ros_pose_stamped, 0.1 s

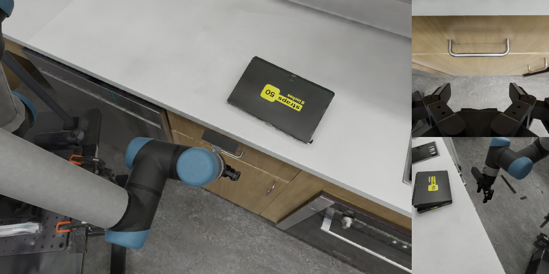R 588 35 -88, 21 35 -91, 85 -53 0, 85. Camera 531 -243 653, 4 45 -89, 100 -8 0
pose: {position: {x: 0.5876, y: 0.0350, z: -0.0881}, orientation: {x: -0.855, y: -0.476, z: -0.180, w: 0.101}}
gripper: {position: 0.0848}

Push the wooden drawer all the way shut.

finished: true
